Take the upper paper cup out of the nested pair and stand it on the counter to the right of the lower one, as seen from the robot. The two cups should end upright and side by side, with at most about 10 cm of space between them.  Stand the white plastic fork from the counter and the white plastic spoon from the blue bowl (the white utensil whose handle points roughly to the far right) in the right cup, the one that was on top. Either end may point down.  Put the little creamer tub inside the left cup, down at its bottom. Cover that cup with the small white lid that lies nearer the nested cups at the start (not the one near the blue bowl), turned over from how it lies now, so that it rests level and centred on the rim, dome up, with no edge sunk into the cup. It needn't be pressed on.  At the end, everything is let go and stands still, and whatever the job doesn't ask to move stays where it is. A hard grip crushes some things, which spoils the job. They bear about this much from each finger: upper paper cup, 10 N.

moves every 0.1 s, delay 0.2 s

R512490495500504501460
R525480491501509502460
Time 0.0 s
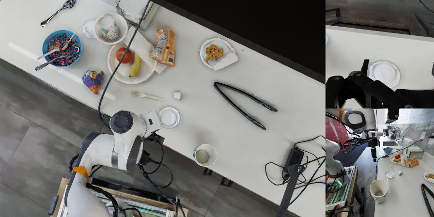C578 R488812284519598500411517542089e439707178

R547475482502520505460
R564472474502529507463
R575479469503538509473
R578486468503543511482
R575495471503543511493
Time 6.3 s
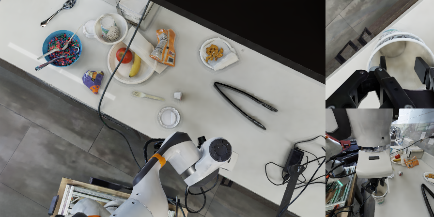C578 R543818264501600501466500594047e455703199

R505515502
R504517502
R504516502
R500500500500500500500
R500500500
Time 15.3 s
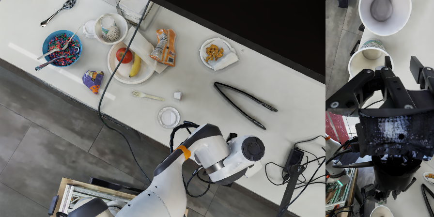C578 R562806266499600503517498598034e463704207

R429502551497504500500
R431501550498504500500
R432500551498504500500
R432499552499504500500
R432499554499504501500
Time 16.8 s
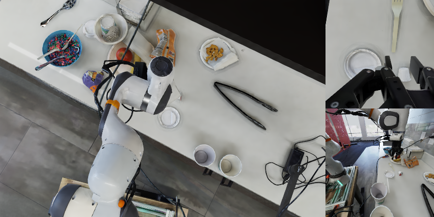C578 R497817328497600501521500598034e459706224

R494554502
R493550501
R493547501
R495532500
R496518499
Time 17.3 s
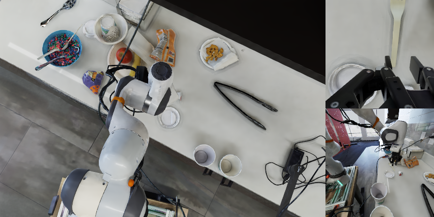C578 R497835330496600501522500598034e463710232

R497506498
R498500498
R498499497
R499499496
R500499495
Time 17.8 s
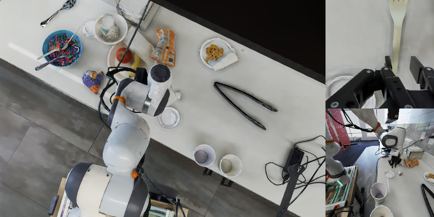C578 R495843331496600501523500597034e465712237

R501498496
R501497497
R501498498
R501499499
hold
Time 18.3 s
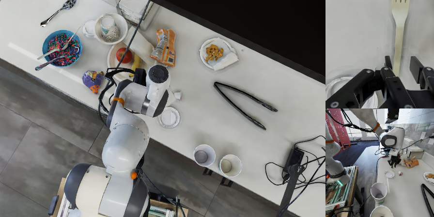C578 R495843330497600501523500597034e464712236

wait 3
R500504501
R500507501
R500509501
R500509502
R500511502
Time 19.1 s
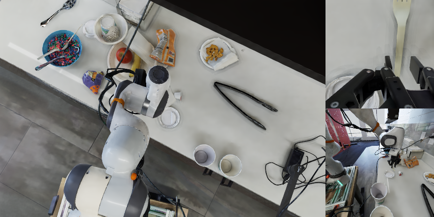C578 R495843330497600501523500597034e464712236

R501512503
R501514503
R501515504
R501516504
R501513504
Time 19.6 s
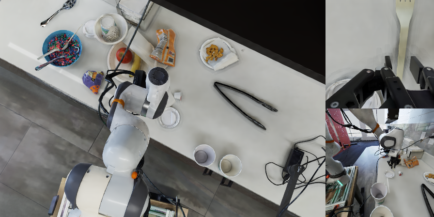C578 R495845329497600501523499597034e465712236

R501510504499500500466
R501507504499500500466
R501505504500500500470
R501505504500500500480
R501506504500500500489
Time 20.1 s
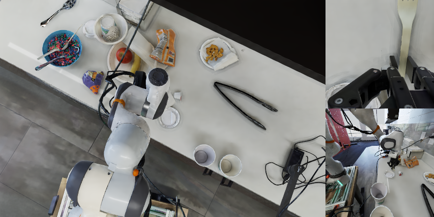C578 R495847329497600501523500597015e465713238

R501506504500500500491
R501505504500500500491
R500500500500500500491
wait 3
R500484500
R501469500
R507447494499499496491
R513428486498499492491
R520413477497499486491
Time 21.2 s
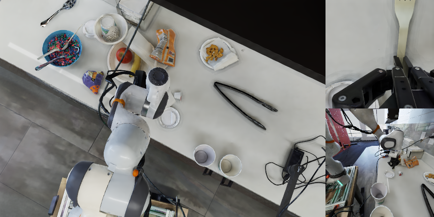C578 R495845330498600502523499597009e464712236

R525406470496499483491
R530406463496498481491
R533410458496498480491
R542422450496498479491
R550434443496498479491
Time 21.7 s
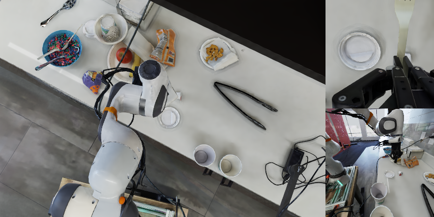C578 R504821326514599500520497598009e459706223

R559451434495499479491
R565464427495499479491
R567473424495499480491
R567477425496498480491
R566478428498497480491
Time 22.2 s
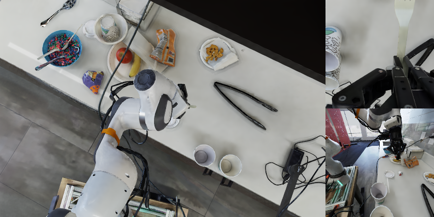C578 R528796308545589495515497599009e452703206

R565479429498496479491
R564478430498496479491
R563478430498496480491
R563478432498497480491
R564478433498497480491
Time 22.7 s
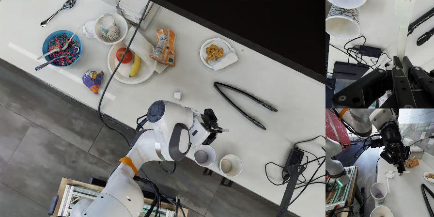C578 R557789283568573493511499599009e447703197

R556480441499497482491
R549483449499498485491
R536490461499499490491
R528495472500499495491
R523503481
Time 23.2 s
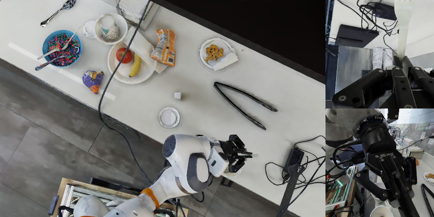C578 R579783262583555494507500600009e445703195

R522508485
R517519491
R512529497
R506536501
R503539503
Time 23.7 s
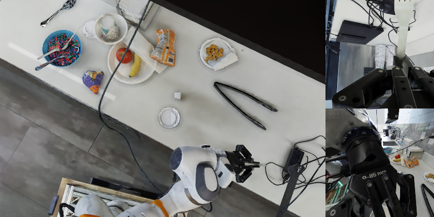C578 R586787254585552495506500600009e449703197

R498539504
R493539505
R489538505
R487537503499502498491
R490527501499502497491
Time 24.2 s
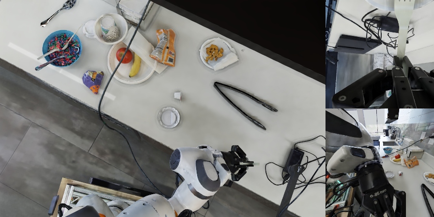C578 R585804255584553496505499600009e457703203

R493517500499502496491
R497506498499502496491
R500499497499502496491
R501495497499502496514
R502493497499501496513
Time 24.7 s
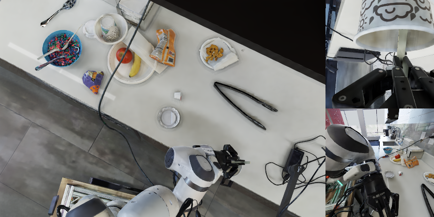C578 R581816257584554496505499600009e462704207

R502492497499501496513
R502492497499501497500
R502492497499502497500
R502492497499502497500
R501493497499501497500
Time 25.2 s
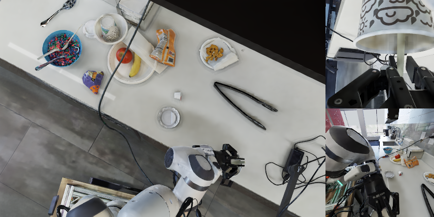C578 R581817257584554496505499600022e462704207

R500494498
R499496498
R499496498
R498497498
R498498498
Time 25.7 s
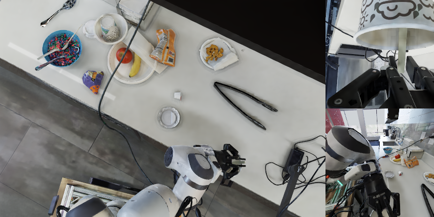C578 R581815257586552495506500600022e462704207

hold
hold
hold
hold
hold
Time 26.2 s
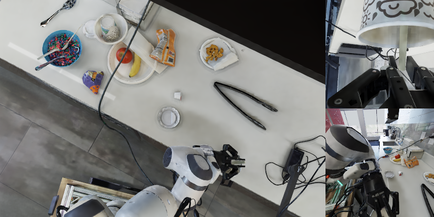C578 R581815256586551495506500600022e460703206

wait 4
R491488502
R481476502
R465467511498497504500
R452461518497494507500
R440468536494488514500
R432476550492482519500
R430483559490478523500
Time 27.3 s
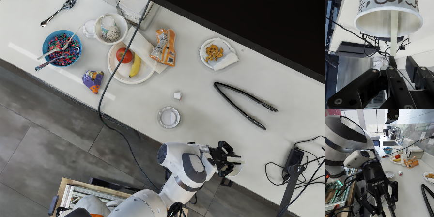C578 R573807260584555495505501600022e453703200

R430487563489476524500
R431489565489475525500
R433490565489476525500
R436490565489476525500
R439489567489476525500
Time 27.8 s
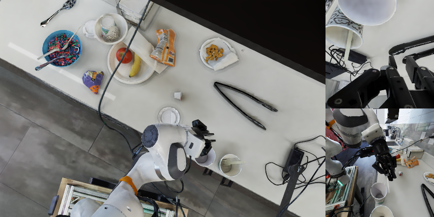C578 R546802282563577507478510597022e445703192

R440490568491481519500
R441492570493486514500
R440495571494489510500
R438498571494491509500
R438498572495492508500
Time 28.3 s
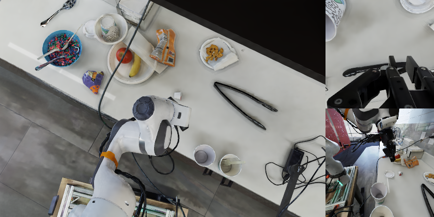C578 R523799302541591511454510588022e449703192

R437498572495493508500
R437498573496494508500
R435499574496495509500
R434499575496495509500
R433500576496496509500
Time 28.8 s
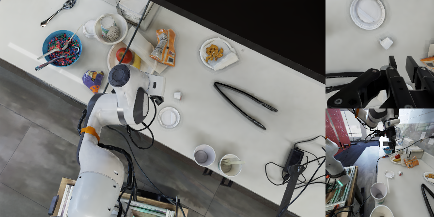C578 R498798324531595510443510582022e451703205

R433500576496496509500
R432501577496496509500
R431501577496496510500
R430502577496496510500
R430502578496496510500
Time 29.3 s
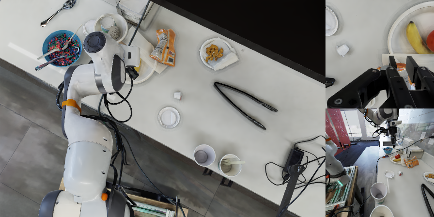C578 R470797348521597508435508575022e452707226

R429502578496496510500
R428503579496497511500
R428503579496497511500
R432505576496497511500
R449507562497498510500
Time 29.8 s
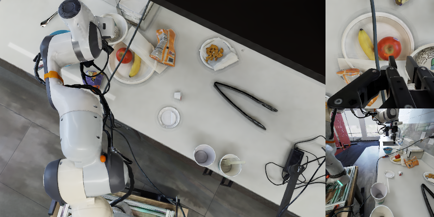C578 R447796368514599505429506570022e450716246

R461503559500499509500
R471497551501500509500
R476499539500500508500
R471511541505499509500
R478503539509499508500
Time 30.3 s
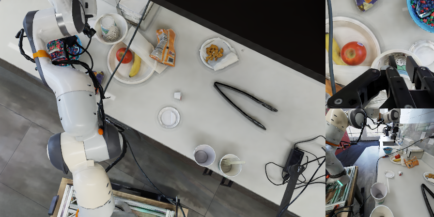C578 R427799385508600498426507566022e443740269

R488495529508500507500
R497496516504500506500
R501500510502500505500
R502503507501500504500
R501505505500499504500
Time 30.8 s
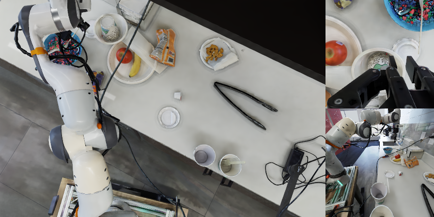C578 R420799394504600503425501566022e438756277

R501504505501499504500
R502500505501500503500
R503496503
R502495501
R500496500
